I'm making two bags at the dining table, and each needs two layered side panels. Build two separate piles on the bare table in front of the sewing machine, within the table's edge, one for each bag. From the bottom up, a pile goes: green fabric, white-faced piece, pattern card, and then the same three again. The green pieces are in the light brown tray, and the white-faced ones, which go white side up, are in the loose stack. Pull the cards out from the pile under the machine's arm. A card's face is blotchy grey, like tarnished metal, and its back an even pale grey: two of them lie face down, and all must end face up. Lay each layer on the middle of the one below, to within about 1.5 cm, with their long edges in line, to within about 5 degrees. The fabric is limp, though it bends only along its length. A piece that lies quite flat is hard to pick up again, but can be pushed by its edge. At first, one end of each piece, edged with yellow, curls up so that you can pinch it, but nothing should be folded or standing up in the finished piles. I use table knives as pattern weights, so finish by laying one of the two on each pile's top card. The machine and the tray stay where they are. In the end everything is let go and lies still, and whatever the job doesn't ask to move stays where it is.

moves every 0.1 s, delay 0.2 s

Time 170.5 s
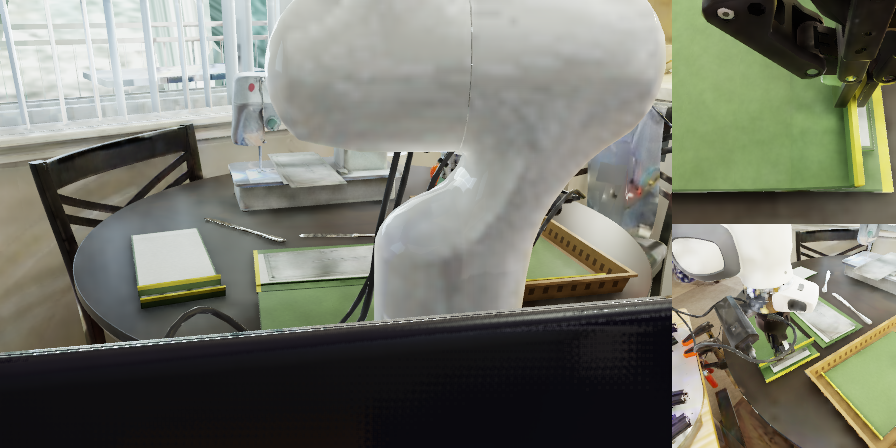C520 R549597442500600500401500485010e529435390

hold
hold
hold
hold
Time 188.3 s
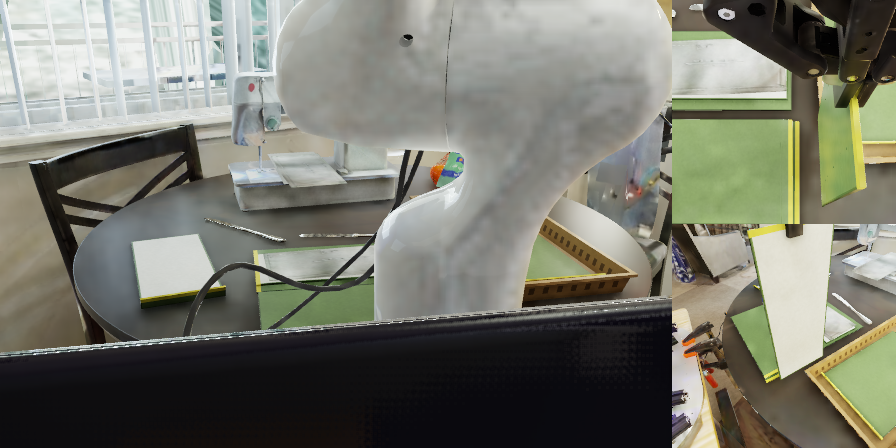C520 R560524449500600500401500484004e520427340

hold
hold
hold
hold
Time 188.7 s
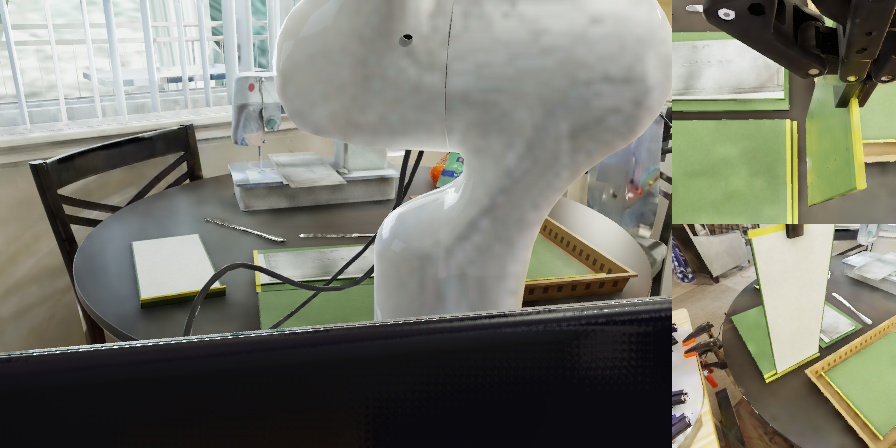C520 R561524449500600500401500485004e520427340

hold
hold
hold
hold
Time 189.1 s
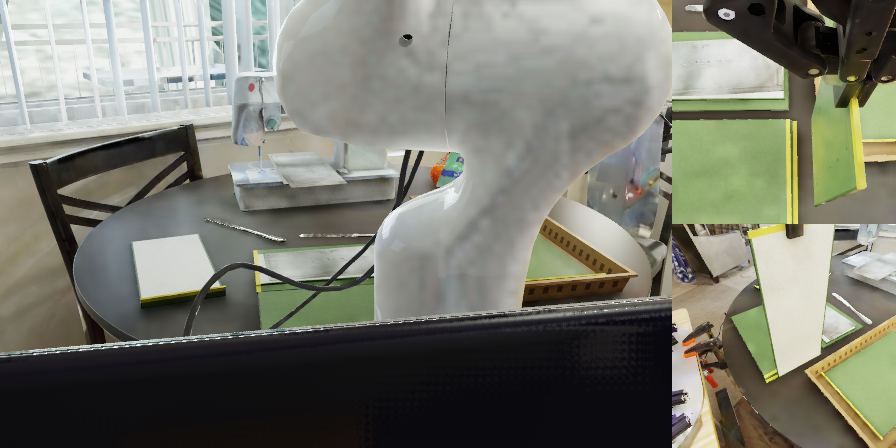C520 R561524449500600500401500485004e520427340

hold
hold
hold
hold
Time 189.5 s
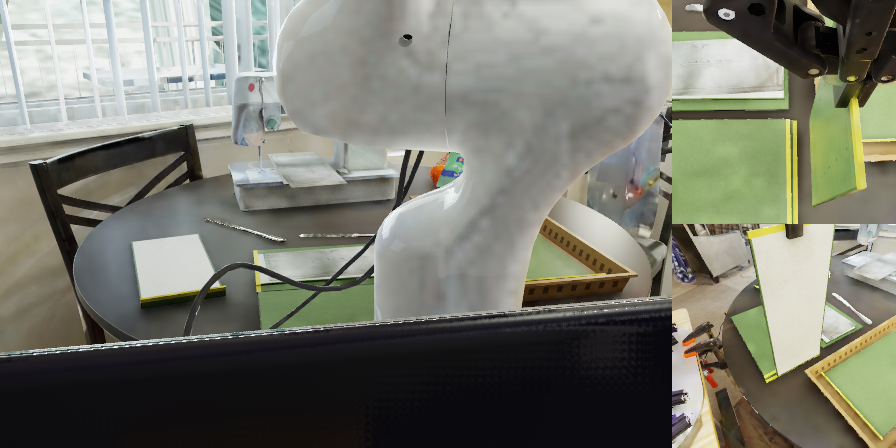C520 R561524449500600500401500485004e520427340

hold
hold
hold
hold
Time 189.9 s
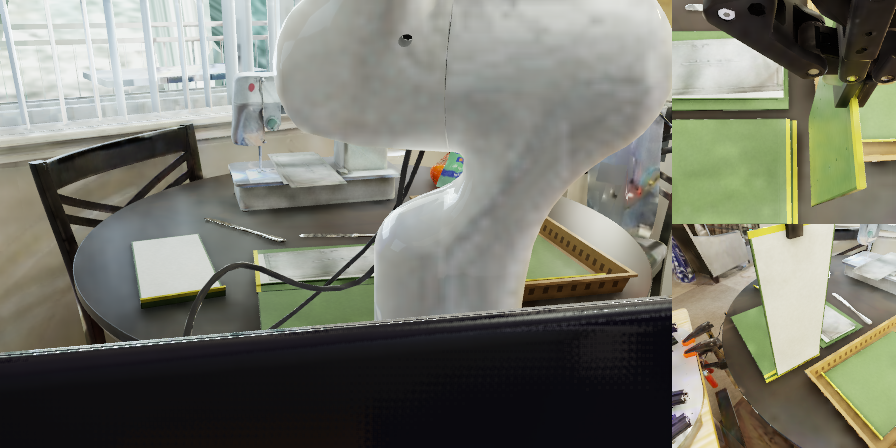C520 R561524449501600500401501485004e520427340

hold
hold
hold
hold
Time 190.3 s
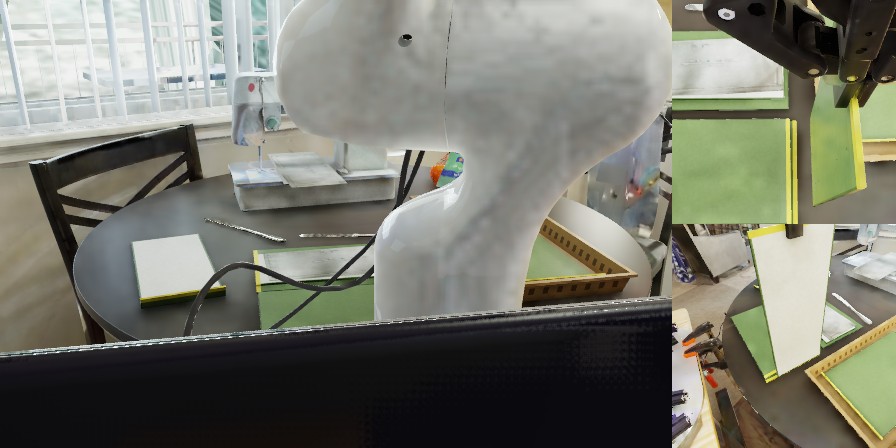C520 R561524449501600500401501485004e520427340

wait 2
R499508499
R498515499
R497518499
R496517501
R493515502
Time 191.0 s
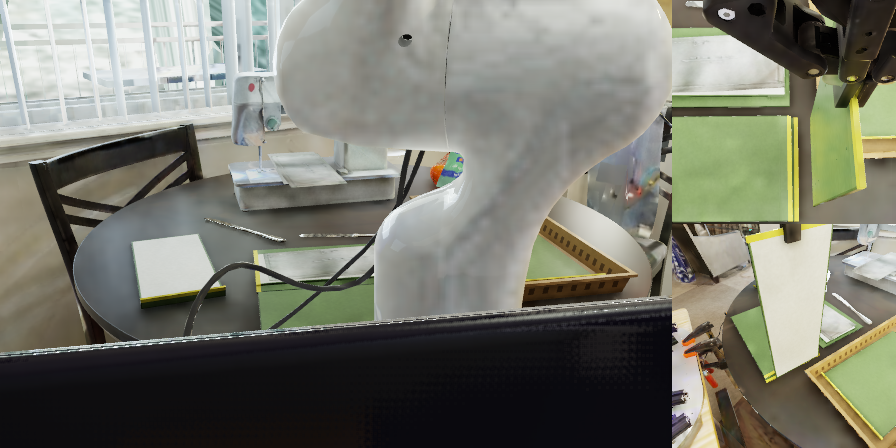C520 R560526448500600499401500485004e520427340

R491514503
R487514503
R484514502
R480514502
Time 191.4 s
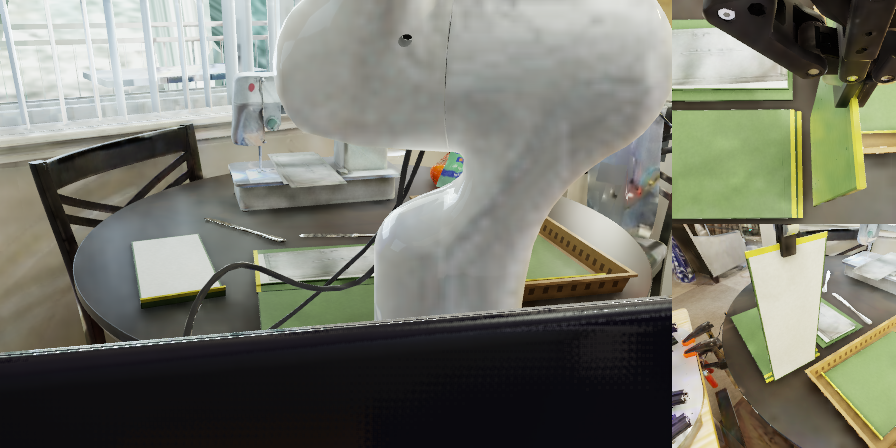C520 R559530447501600499401501485004e520427340

R477514502
R473513501
R469513500
R463519498502500502496
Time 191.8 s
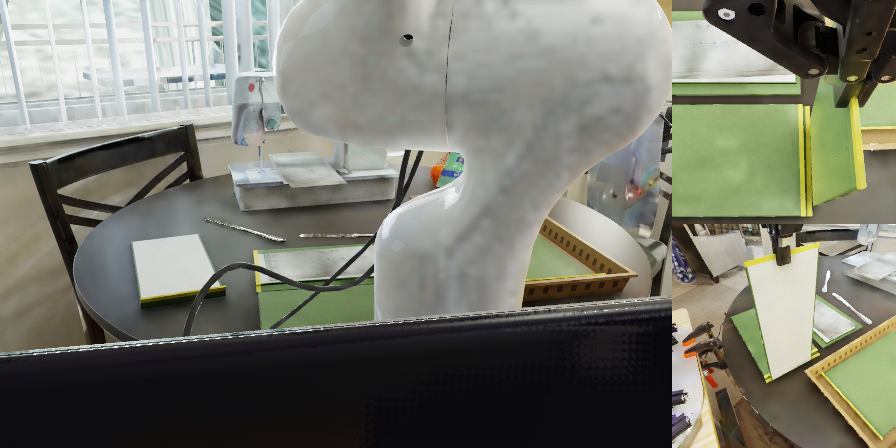C520 R554534447502600498401502485004e519428340

R458524497502500503496
R457527497502500503496
R456529496502501502496
R456530496502501502496
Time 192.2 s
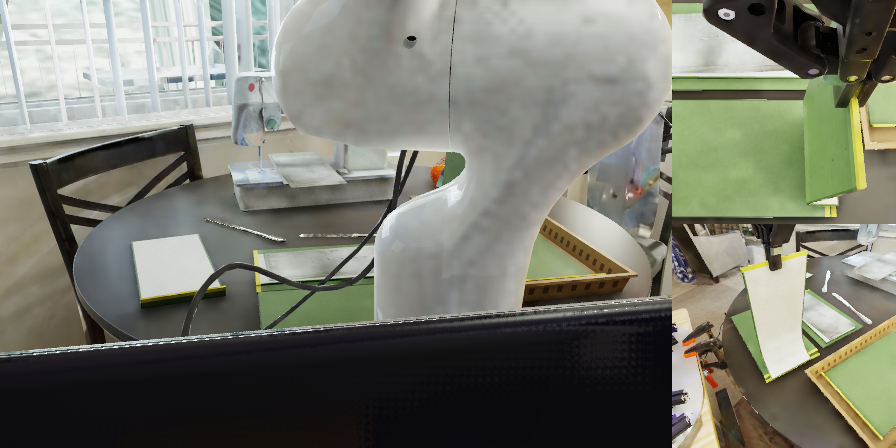C520 R545540446502600498401502484004e519428339

R456530496502501502496
R465523498502501503496
R466524499501501503496
R464526499
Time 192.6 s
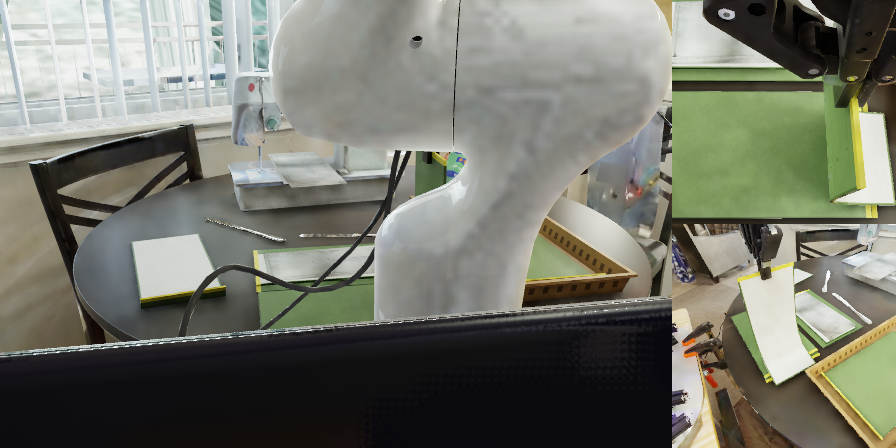C520 R534548444502600499401502484004e518428339

R460531499
R465526500
R464528500
R463529500
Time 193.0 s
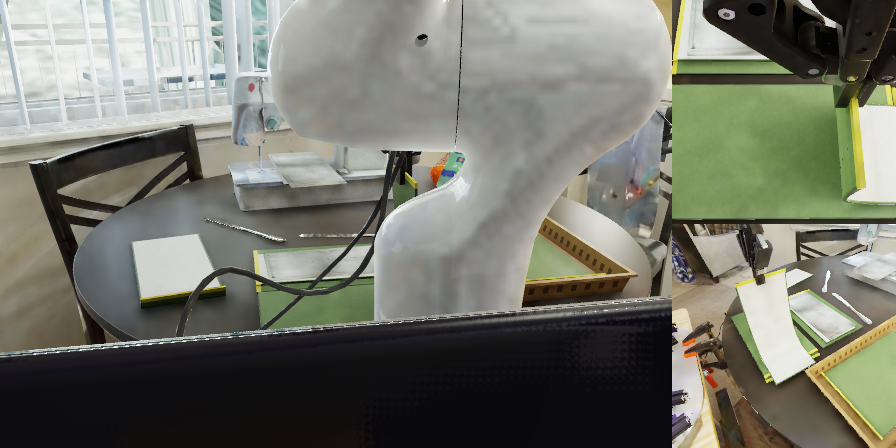C520 R525555442502600499401502484004e518428341

R458532499
R465527499
R464529499
R463530499
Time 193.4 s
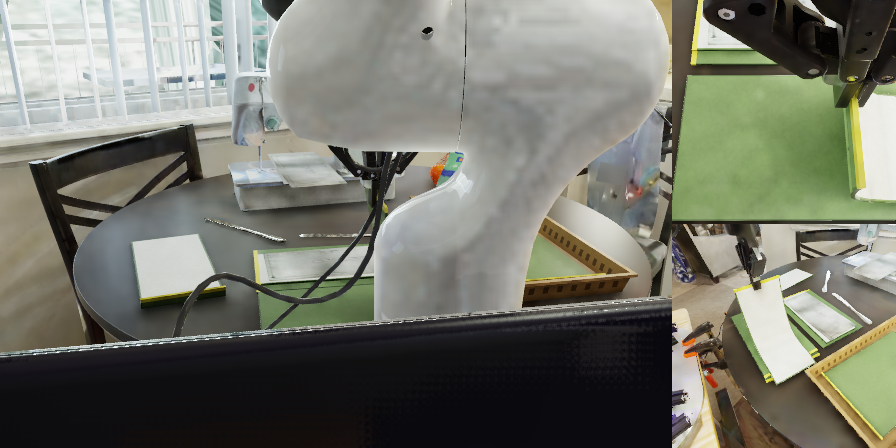C520 R516562441502600500401502484004e518427346

R458533498
R465528499
R465531498
R465533499
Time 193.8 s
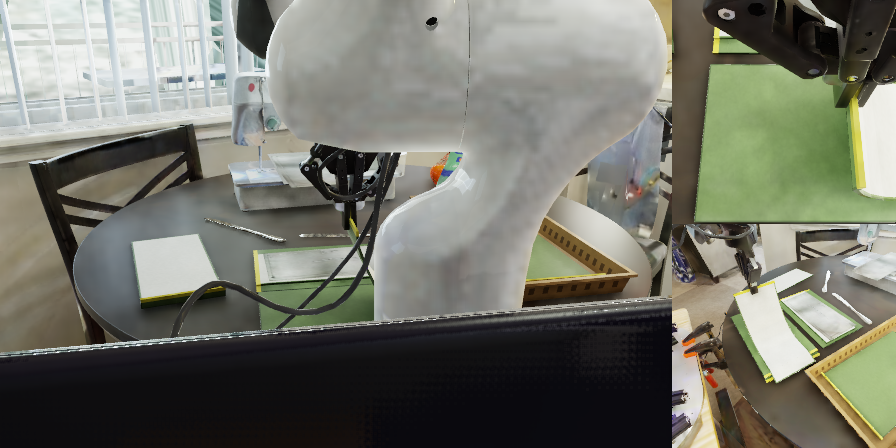C520 R507569440502600500401502484004e517427352

R464536498
R462540497
R463543497
R466540499
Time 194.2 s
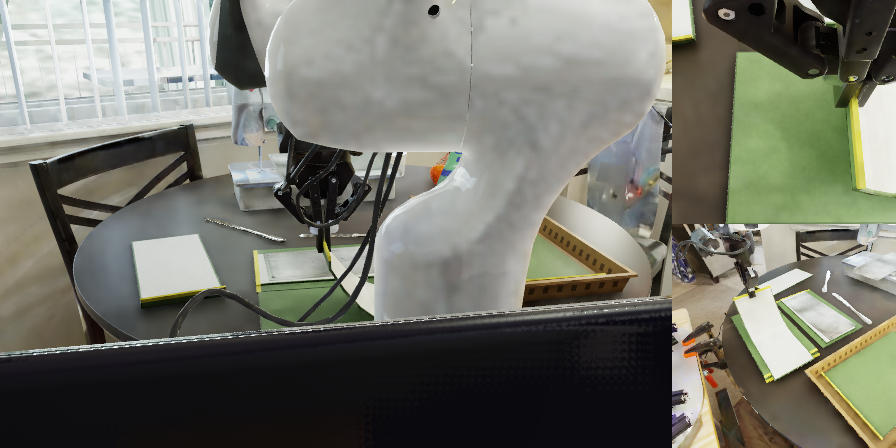C520 R499577439501600501401501485004e516427362

R468540500
R468540502
R475531503
R480529504
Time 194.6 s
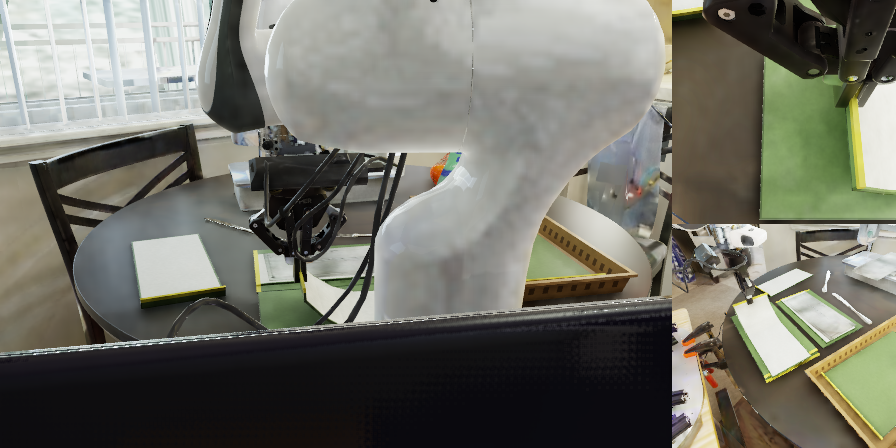C520 R491587437502600501401502484004e516430374

R485526505
R489520505
R492515505
R495510505
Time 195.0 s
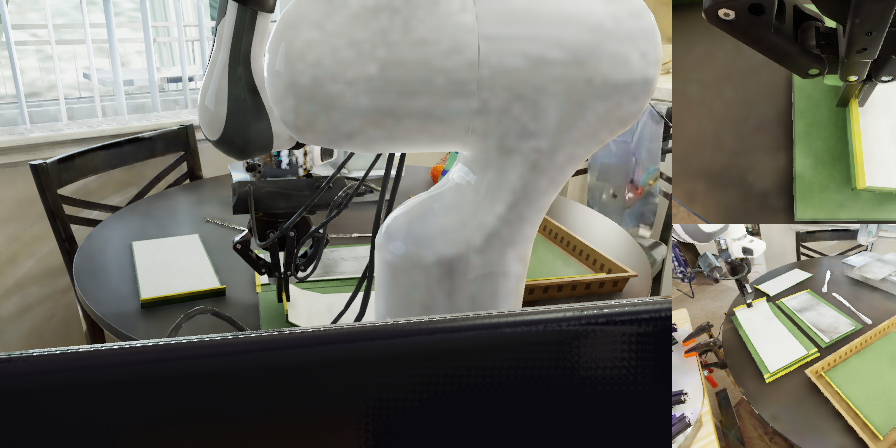C520 R486593436500600500401500484004e516433384

R497508505
R498506505
R498506504
R498504503500500500523
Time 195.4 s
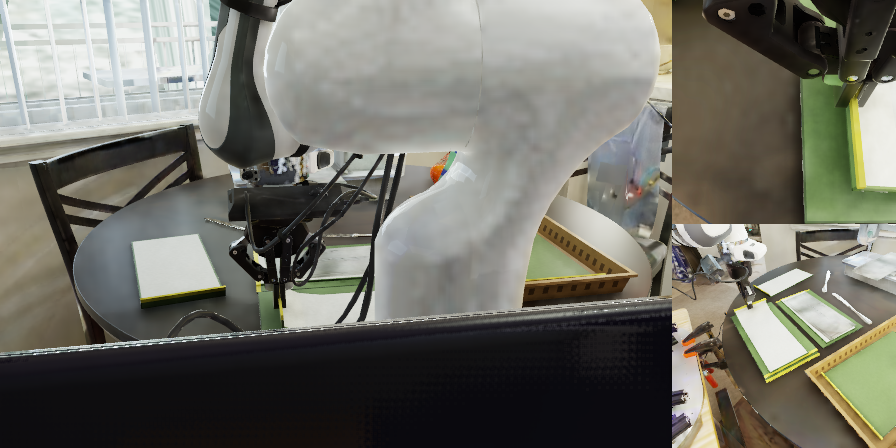C520 R485595436500600500401500485004e515434387

R499503502500500500523
R499501501500500500521
R500500499500500500512
hold
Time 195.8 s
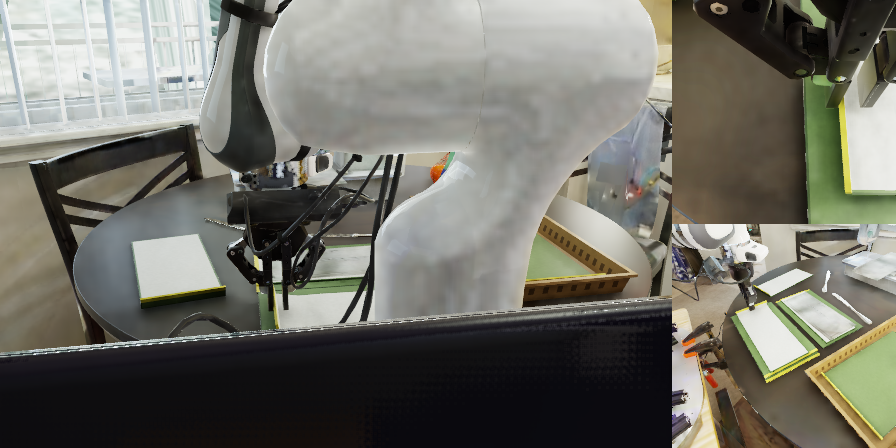C520 R484597437500600500401500485019e515435389

R501499499
R501499499
R501499499
R501499499
R501499499
R501499499
R501499499
R494500497
R488501497
R486501496
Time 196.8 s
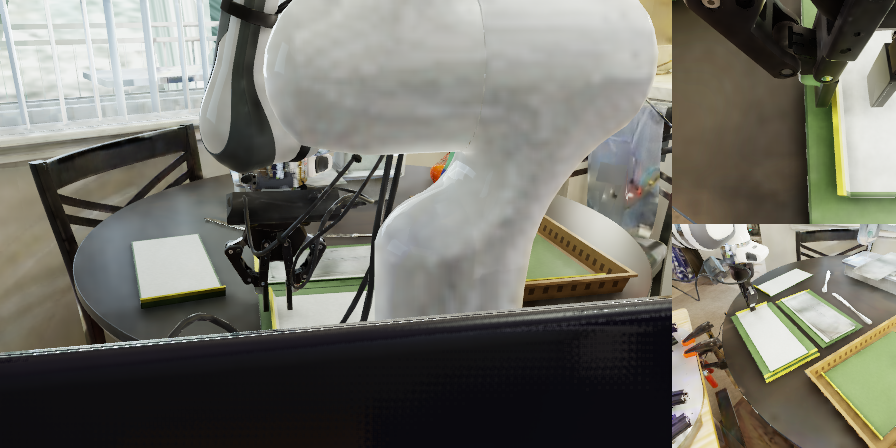C520 R484597438500600500401500485027e514435389

R486504497
R488506500
R490507501
R491509502
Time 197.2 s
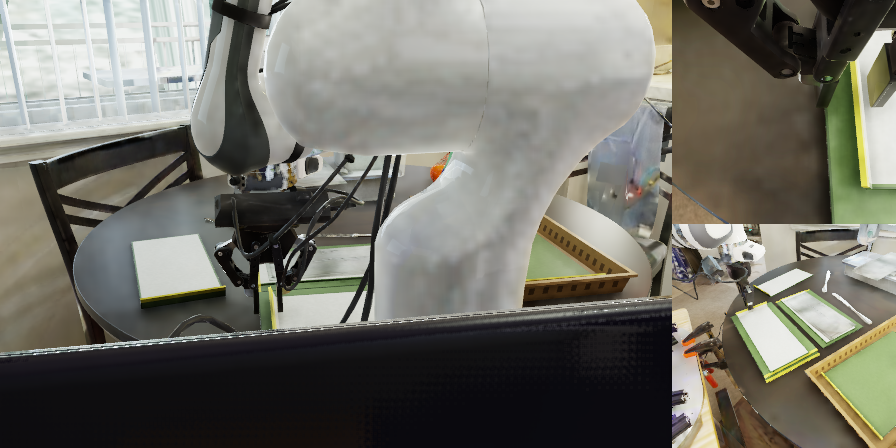C520 R481597436500600500401500485027e513435389

R491510503
R492510503
R494510503
R495510503
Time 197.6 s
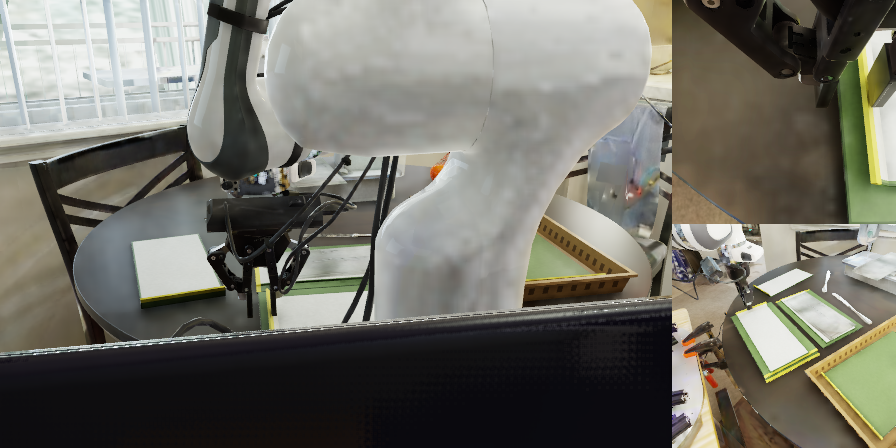C520 R479598435500600500401500485027e512436390

R497508504
R497506504
R497505504
R498504504
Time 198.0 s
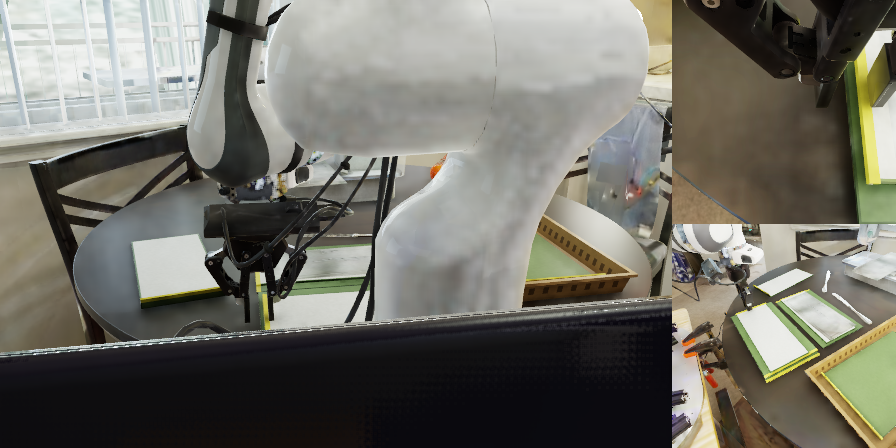C520 R478600435500600500401500485027e511437392

R498503503
R498503503
R498502502
R499502501
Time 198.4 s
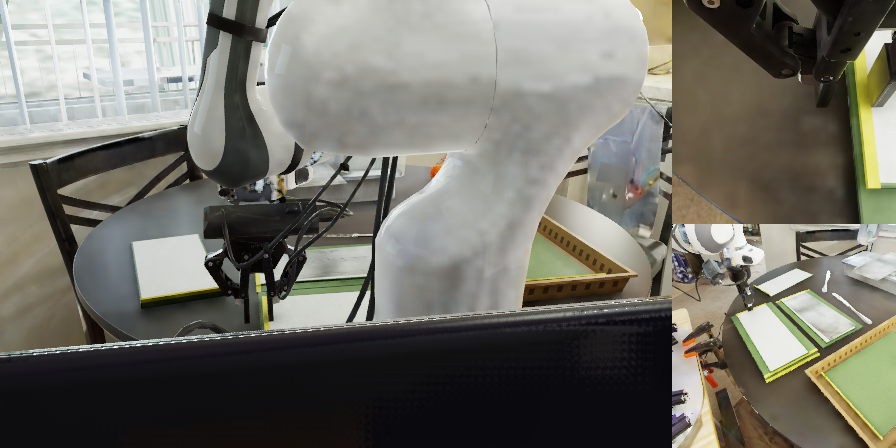C520 R477600436500600500401500485027e511438393

hold
hold
hold
hold
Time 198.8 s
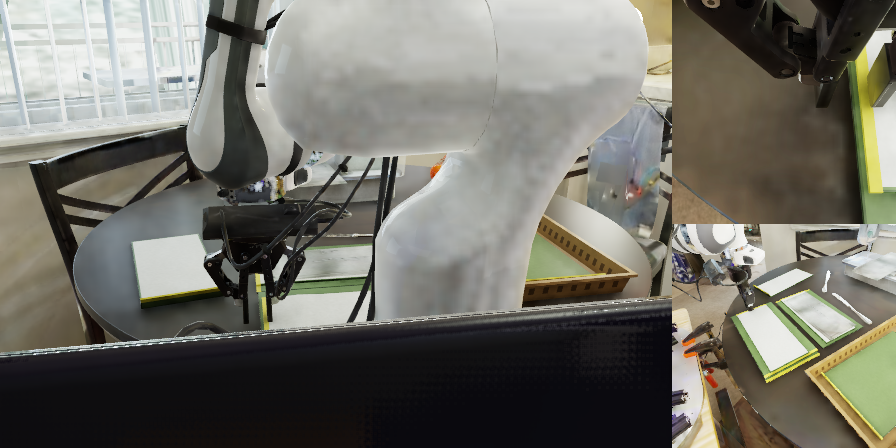C520 R477601436500600500401500485027e510438393

R500496499
R500492499
R500482499
R500473499
R503469502504496495509
R509469503509491489509
R512471507513488484507
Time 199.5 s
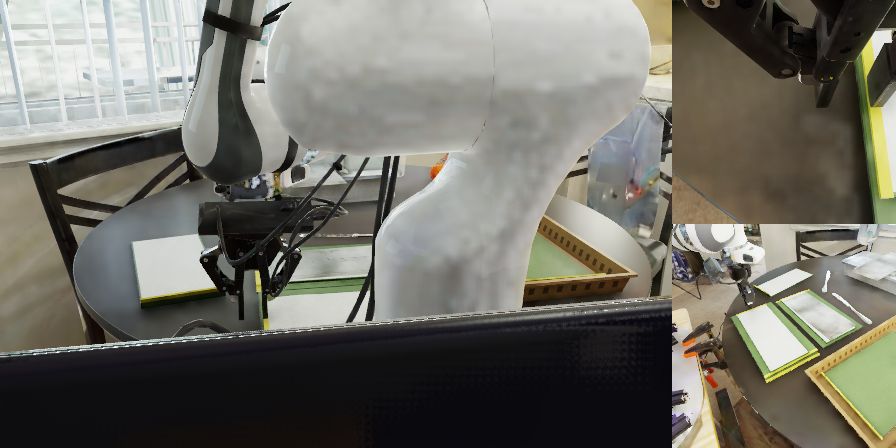C520 R475599437499600500401499486028e511437392

R513472510516487481500
R513473519517487480500
R514473528518487480500
R516473539518487481500
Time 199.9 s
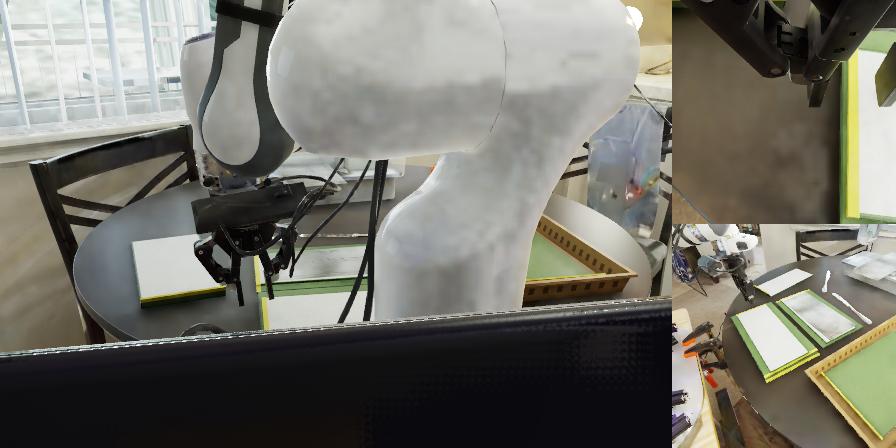C520 R477594439510599512405513473036e510435386

R517474546518487481500
R517476551517487482500
R517478552515488483500
R514483545512490486500
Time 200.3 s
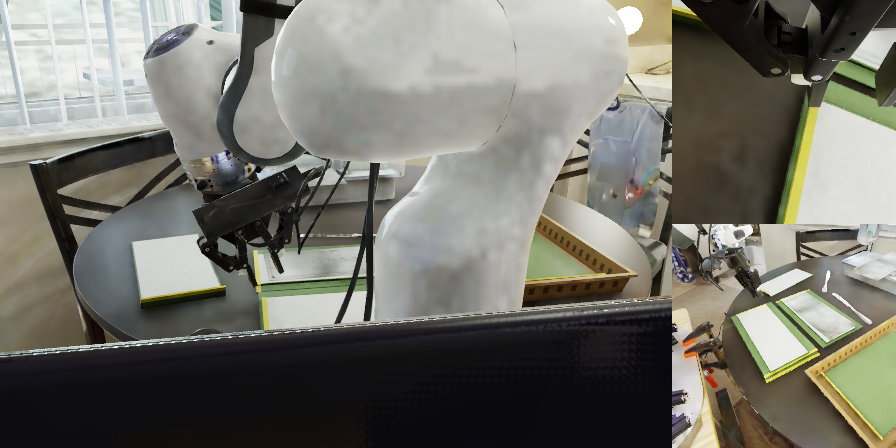C520 R480589449524592531414535463036e508434384

R513487545511491487500
R513489546511490487500
R513489549511490487500
R513490551510490487500
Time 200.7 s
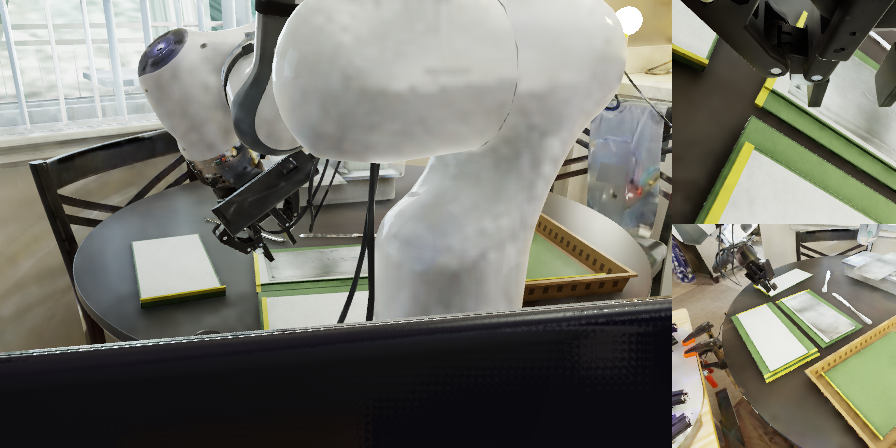C520 R484585462531584545424550458036e507435385

R512491553510490487500
R512491554510490488500
R509492543508493490500
R509493543508493491500
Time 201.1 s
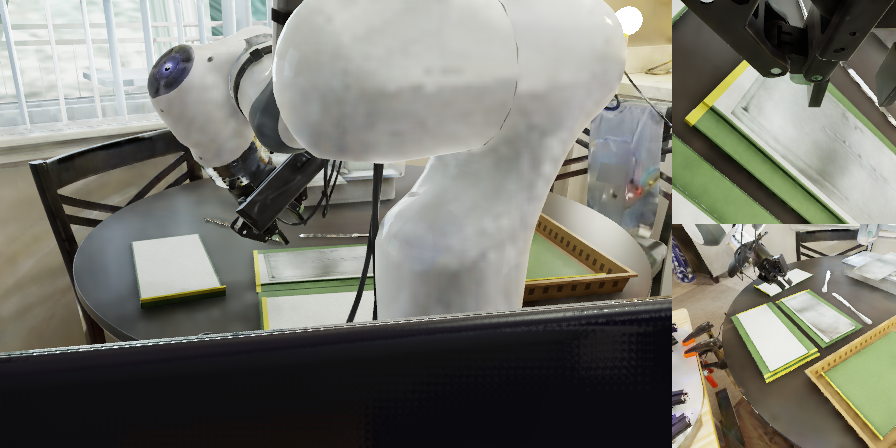C520 R488583476534575557436563455036e505438390

R509492545508492490500
R510492550509491490500
R509493542507493492500
R510494544507493492500
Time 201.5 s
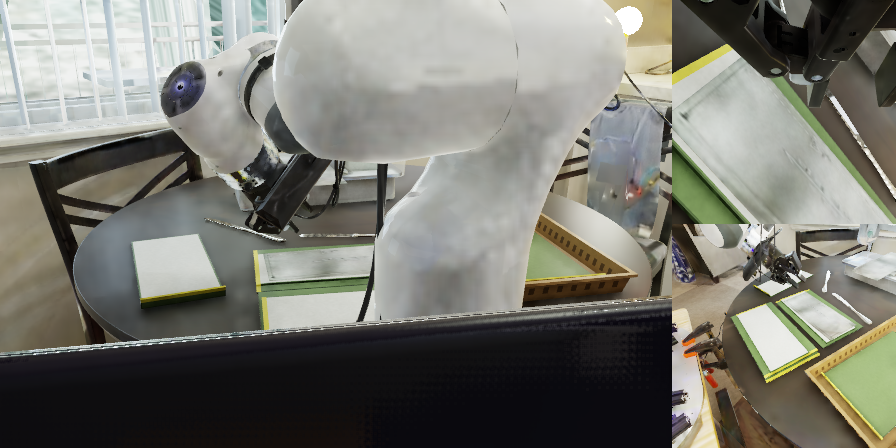C520 R490582488534568565446571454036e503441395

R510493546507492491500
R511493551509491490500
R509493543507493492500
R508495545508493492500
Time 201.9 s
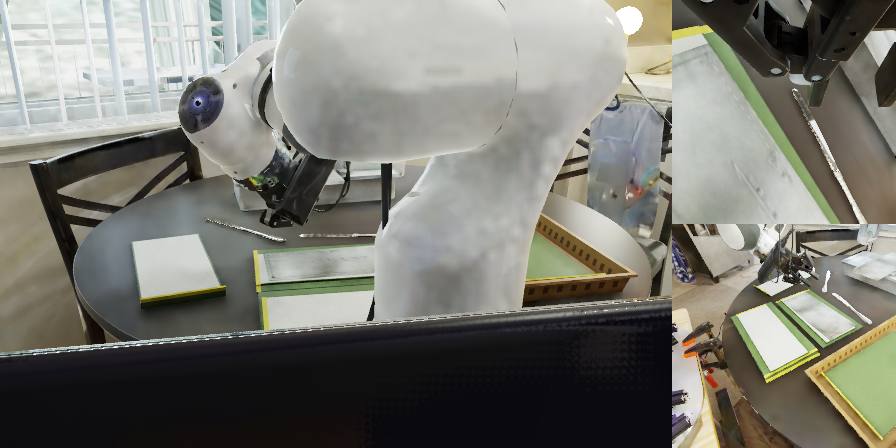C520 R493582500533561572457577454036e502445400

R508495547508491492500
R508494552509490491500
R507495543507493493500
R507496545508492492500
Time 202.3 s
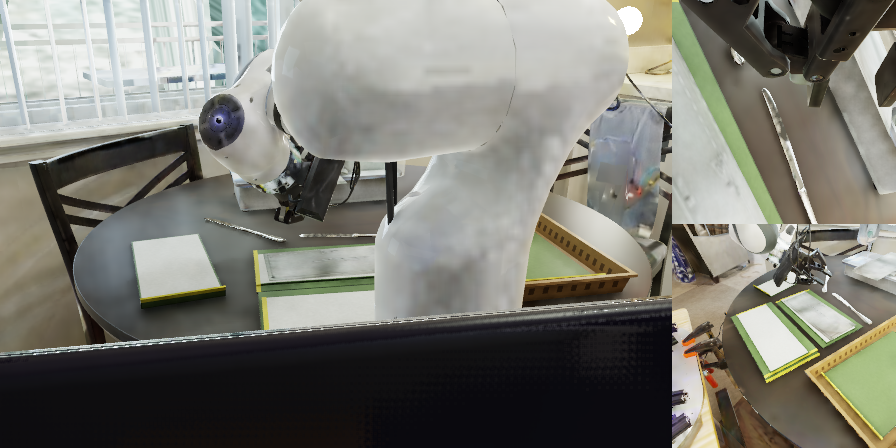C520 R495582511530554579469583455036e501449405

R505496548509490491500
R505496549510489491500
R505498548510489491500
R504499543510489492500
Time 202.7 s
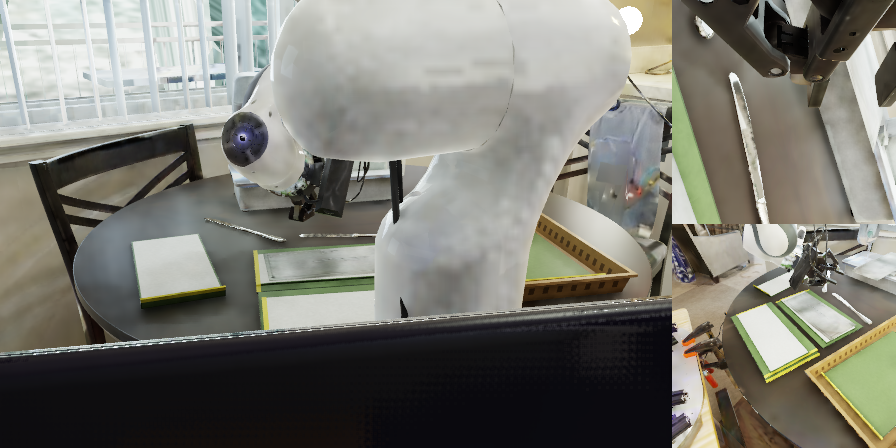C520 R497582523525547585481588457036e501455410

R502498538509490493500
R500497533509492494500
R499494524507495496500
R498493521507496497500
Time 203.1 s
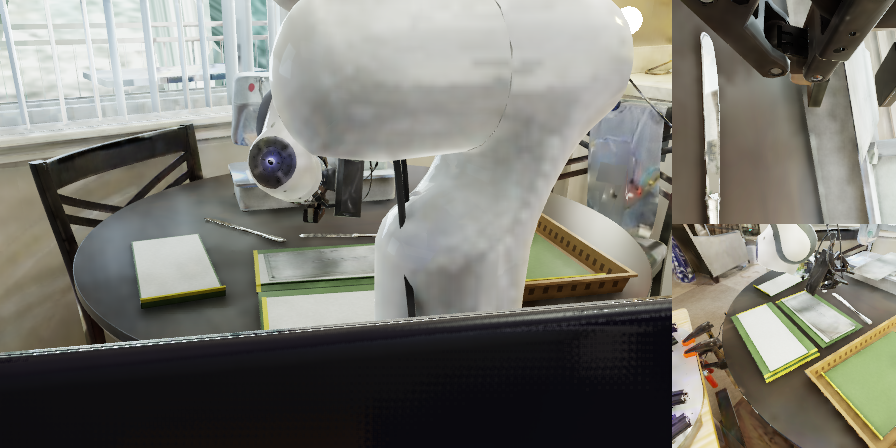C520 R499585534518539590494592462036e500461416

R498492519507496497500
R499492518507495497500
R500492517507496497500
R501492517507496497500
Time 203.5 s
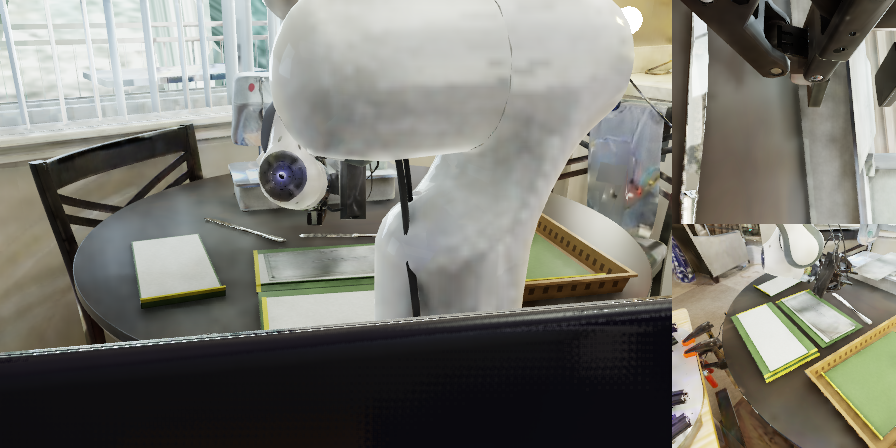C520 R498586538514534593501594465036e500465418

R500492517507496497500
R500492516507496497500
R500491513506498499500
R501490511505500500500e498503501
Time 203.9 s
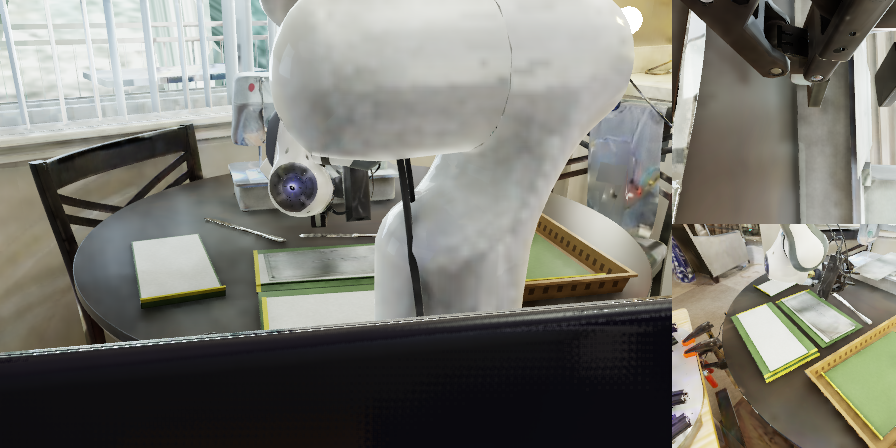C520 R498587541510531595507595469036e500468420

R501488509504501501500e498500499
R500487508504501501500
R498487507504500501500
R498488506503500501500
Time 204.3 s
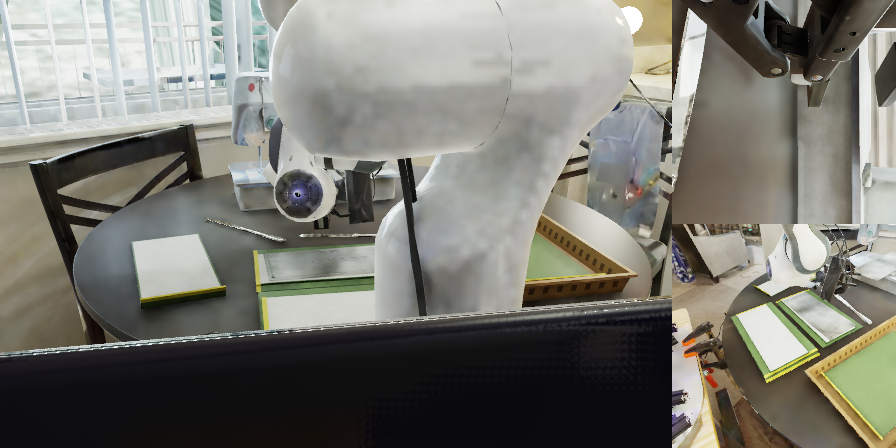C520 R499588542508529595509595470036e499470421

R499489505
R500492503
R500494501
R500496499
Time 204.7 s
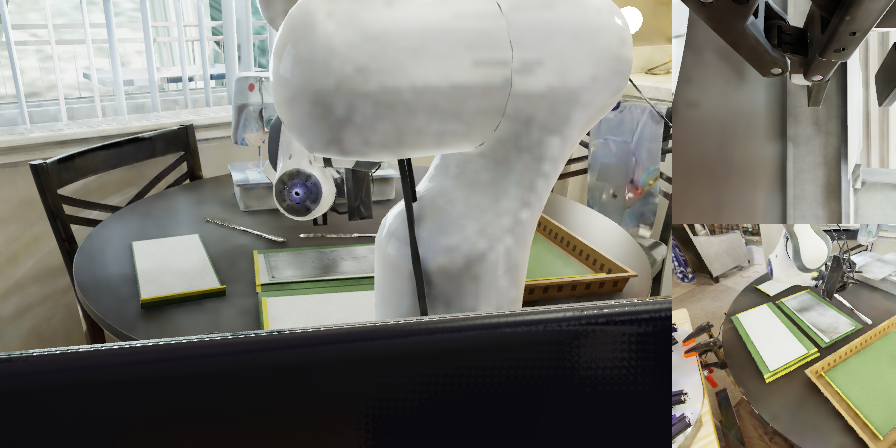C520 R498586544508527596508596472036e499470421

R500497498
R500497498
R500498498
R501498498
R501499497
